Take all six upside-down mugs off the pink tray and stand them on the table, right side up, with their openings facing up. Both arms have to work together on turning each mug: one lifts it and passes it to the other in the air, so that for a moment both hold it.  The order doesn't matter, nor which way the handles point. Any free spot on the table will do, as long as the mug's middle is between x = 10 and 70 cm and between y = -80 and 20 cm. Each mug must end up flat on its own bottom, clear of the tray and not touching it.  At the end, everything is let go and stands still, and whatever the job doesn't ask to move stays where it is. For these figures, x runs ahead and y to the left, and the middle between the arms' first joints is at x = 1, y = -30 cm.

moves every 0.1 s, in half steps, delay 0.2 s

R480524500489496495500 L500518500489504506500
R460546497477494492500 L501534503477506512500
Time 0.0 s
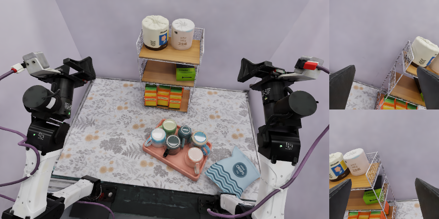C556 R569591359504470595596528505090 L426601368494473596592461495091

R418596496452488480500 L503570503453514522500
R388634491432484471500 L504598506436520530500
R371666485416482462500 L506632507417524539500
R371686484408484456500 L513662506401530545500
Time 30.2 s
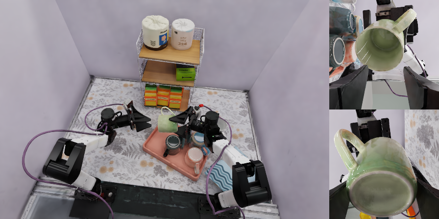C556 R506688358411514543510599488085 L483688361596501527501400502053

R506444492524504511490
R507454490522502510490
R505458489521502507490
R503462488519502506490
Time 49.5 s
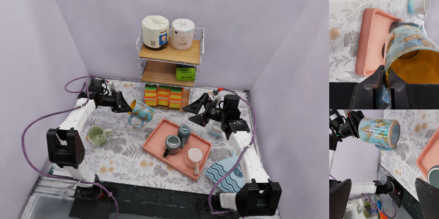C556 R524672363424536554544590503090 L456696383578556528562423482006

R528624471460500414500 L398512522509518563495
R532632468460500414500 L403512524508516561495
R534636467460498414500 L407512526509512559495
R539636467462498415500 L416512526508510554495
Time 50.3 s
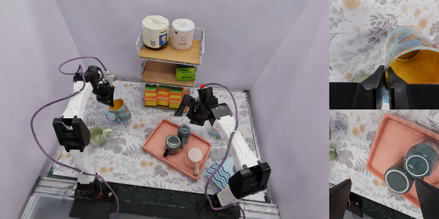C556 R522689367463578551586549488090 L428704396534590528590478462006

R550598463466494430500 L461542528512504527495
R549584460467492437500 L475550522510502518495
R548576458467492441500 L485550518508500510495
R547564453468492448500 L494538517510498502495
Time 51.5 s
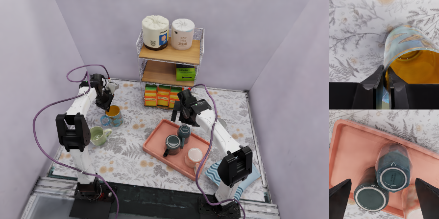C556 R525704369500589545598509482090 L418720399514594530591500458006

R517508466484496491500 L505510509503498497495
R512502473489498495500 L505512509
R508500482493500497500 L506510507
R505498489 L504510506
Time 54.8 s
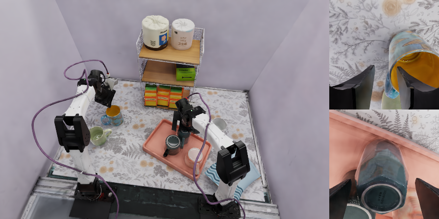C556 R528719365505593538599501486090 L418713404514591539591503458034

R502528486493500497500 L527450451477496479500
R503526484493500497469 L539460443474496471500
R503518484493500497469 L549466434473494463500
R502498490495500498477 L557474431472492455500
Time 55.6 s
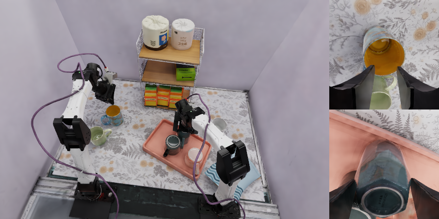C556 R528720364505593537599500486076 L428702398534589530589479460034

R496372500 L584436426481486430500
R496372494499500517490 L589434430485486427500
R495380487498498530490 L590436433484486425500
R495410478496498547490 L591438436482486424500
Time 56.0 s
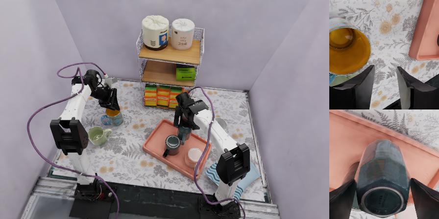C556 R527705365504592539599501486076 L438702388556580522582451470034

R494422473499498561490 L590436442484486423500
R488426477506496579490 L590432446486486424500
R476428476513494593490 L590432446486488424500
R461432485519492605490 L596428449487490426518
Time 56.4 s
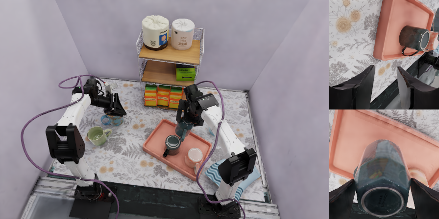C556 R528694363489592537597518484076 L449700378576561520564425483034

R448434494523492614490 L603426452489492427518
R437430502528490618490 L605426457491494432513
R436420506533488622490 L603424465494494436500
R428406509538488620490 L595422475496494441500
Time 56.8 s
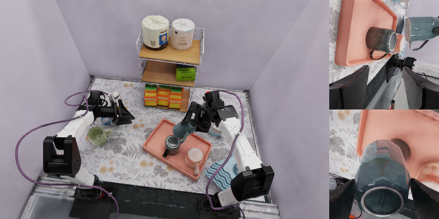C556 R528692357455580540581555480076 L462699368590538523540408495051

R426394508541486619490 L589422479498492446500
R422388509541486608490 L576426482499492453500
R420382508542484600490 L563428491502490461500
R426386504540484586490 L541438506504490471500
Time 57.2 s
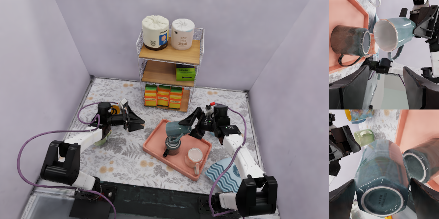C556 R522693357427549547545587480076 L476696361596517523516401503051

R429392497539484575490 L528456511501490478500
R441406491534484557490 L515476516499490488500
R460420491528486539490 L509488513497492492500
R481430494526488525490 L505492513497494497500
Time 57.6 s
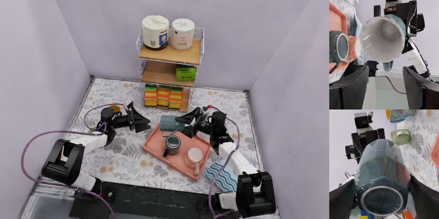C556 R513688359416519551514598487076 L483689359597503524503400501051

R493438497524492515490 L506496511496494498500
R495454496519492511490 L504500511494496499500
R496466494516492507490 L504500511494496499500
R496470494515492507490 L504500511496496500500
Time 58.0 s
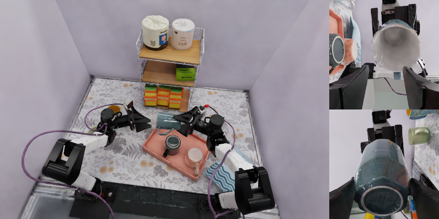C556 R510682358414507551503600492076 L483688359597501525501400500051

R497474497514492504490 L503500508
R499480497510494502490 L502498505
R500486500508498501490 L501498503
R501486503506500501490
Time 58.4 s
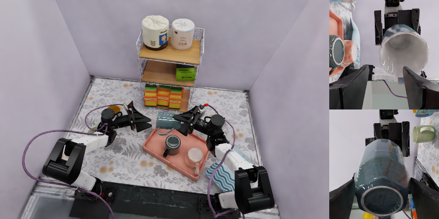C556 R510680357412503548501600496076 L484688360596501527500400502051

R500490504
R502492505
R500494504
R500494504 L502496501
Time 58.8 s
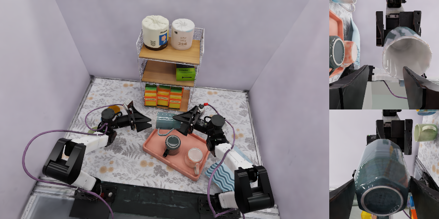C556 R509679357411501546501600499076 L484688360596501527501400502051

R500494504 L502496501
R500496504
R500500504
hold
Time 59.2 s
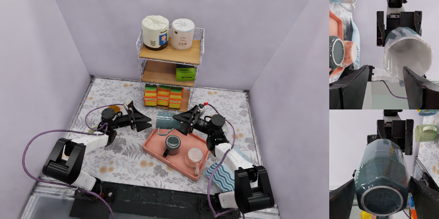C556 R509678357411501546500600499076 L484688361596501527501400502051

R502504501
hold
hold
hold
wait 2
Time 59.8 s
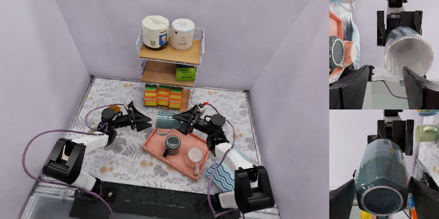C556 R509678357411501546500600499076 L484688361596501527501400502051

hold
L507500499
L515500496
L536502494
L551502494
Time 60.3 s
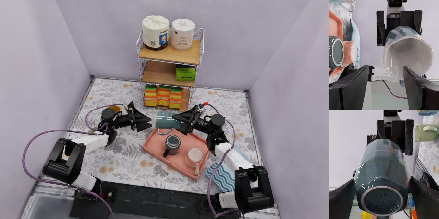C556 R509678357411501546500600499076 L484688360596501527501400502051

L556502497
L554500502
L536498508502494501500
L521498512502492501500
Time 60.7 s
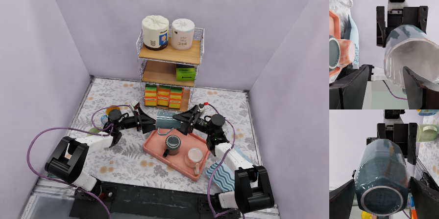C556 R509678357411501546500600499076 L493689357597502524501400503051

L508500512500494500460
L502502510500494500460
L501502507500496500460
L500500504500498500486
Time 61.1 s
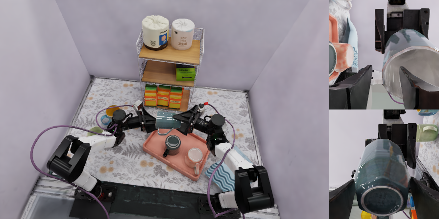C556 R509678357411501546500600499076 L496688358597502525501400503027

L496500505500498500494
L491498505507498499500
L492498503507498499500
L492498503507498499500
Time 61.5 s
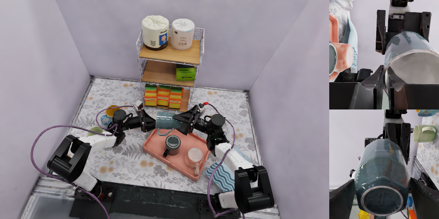C556 R509678357411501546502600501076 L496689358597502526501400505005

L496498500507500499496
L496498500507500499496
R500498500497500503515 L496498500507500499496
R499498502497500503515 L496498500507500499496
R507500499496500498513 L481500503507500503496
R512508497500500489500 L466498502504500506496
R526514492502498477500 L437506504504500520496
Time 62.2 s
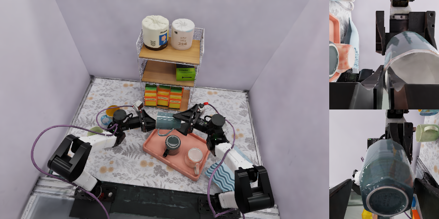C556 R509678357412500547500600498090 L497689358596503526502400503005

R537516486504498467500 L410510505504500530496
R543520482506496452500 L389514503505502542496
R541530472506492443500 L383518498505506553496
R526556468498488431500 L387522488505512562496
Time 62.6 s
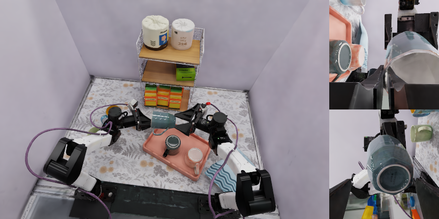C556 R513677358413507549506600496090 L487692362595511529511401500006

R516584464489488423500 L392526477504514570496
R507600459482490413500 L392536462501518575496
R500606456480490408500 L387542458500516583496
R497614453481488401500 L383548458498514587496
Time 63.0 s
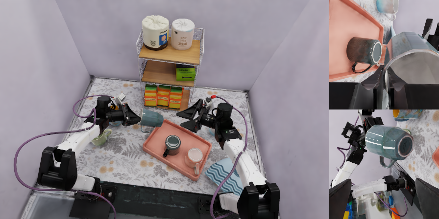C556 R516675357418526550531595502090 L471695367587536533540408494005

R503620455480490399500 L384554461495510588496
R513632457479492396500 L390560461494508587496
R519636458481492395500 L393556465494506587496
R523640460482492398500 L400544473496504582496
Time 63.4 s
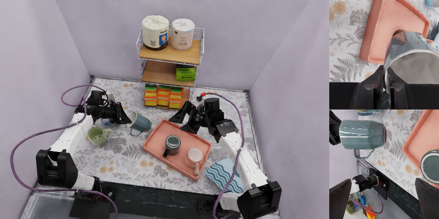C556 R511681354432557547564577500090 L455700367566567534574434487005

R528640462483492400500 L409536479500504577496
R530626467487492407500 L422534483502502569496
R532612473489492412500 L433532483502502563496
R535592476491492422500 L446538484501500551496
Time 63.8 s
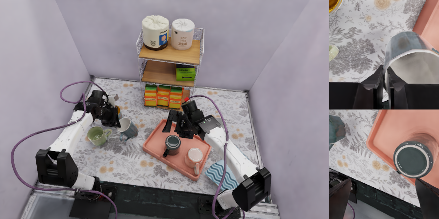C556 R508697349460582541589545497090 L440708365535587534594468484005

R535574476492492431500 L453546483500498544496
R538556480492492444500 L465548484499496530496
R538542480493494453500 L478542490500496520496
R537530482491494465500 L490532498502496510496
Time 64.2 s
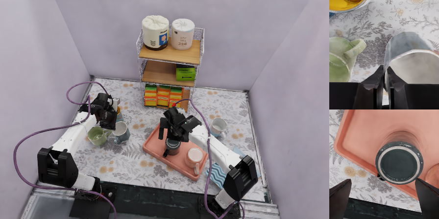C556 R507709347485591540598517498090 L433715364512593535598494482005

R535524481491494472500 L498528499
R531522481488494477500 L502524496
R527522479489492480500 L504522495
R524522480489492480500 L503514493
